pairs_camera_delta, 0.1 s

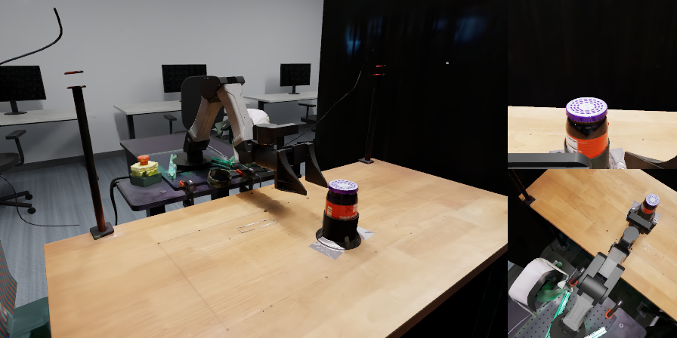R 145 47 767, 62 21 -75, -78 20 -59, 73. Camera 400, 0 -95 -33

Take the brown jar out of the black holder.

position x=+8 y=-2 z=+1 rotation rx=-2.3 ry=+0.3 rz=-2.4
